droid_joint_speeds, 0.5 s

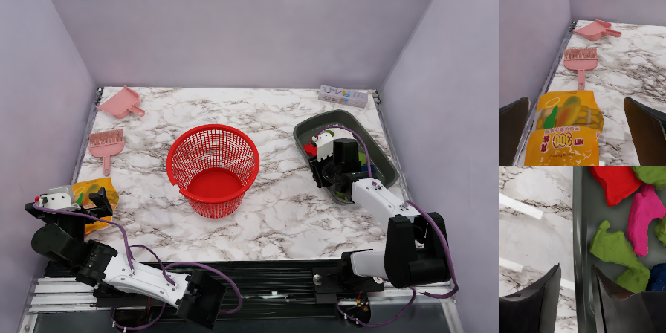R joints 6 74 35 -7 -6 -19, 321 -258 80, 67 19 -72, 41 -90 15, 34. L joints 71 16 10 5 60 0, 194 420 203, 98 19 -2, 19 -98 -1, 104. Camera -174 22 958, 51 -5 -86, -3 -100 4

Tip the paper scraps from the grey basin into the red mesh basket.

[-0.02, 0.16, -0.12, 0.26, -0.03, -0.03, 0.69, 0.00, 0.01, 0.00, 0.00, 0.00, 0.00, 0.00]
